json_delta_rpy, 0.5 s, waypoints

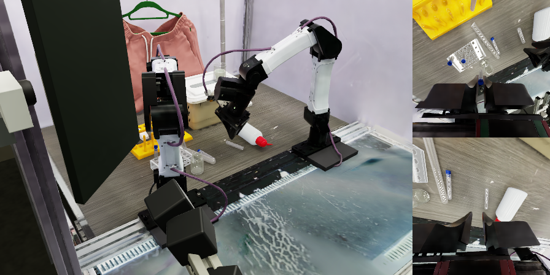R 155 -31 85, 46 6 -89, 33 -94 10, 26. L 180 173 151, 26 -32 -91, -37 -90 21, 11. Camera -684 659 723, 71 -48 -52, -57 -82 0

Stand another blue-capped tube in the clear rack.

{"right": {"position": {"x": 8.9, "y": -19.0, "z": -22.6}, "rotation": {"roll": 2.1, "pitch": 9.6, "yaw": 0.6}, "grip": 0.29}, "left": {"position": {"x": 9.1, "y": 16.8, "z": -21.0}, "rotation": {"roll": 5.3, "pitch": -11.1, "yaw": -4.0}, "grip": 0.00}}
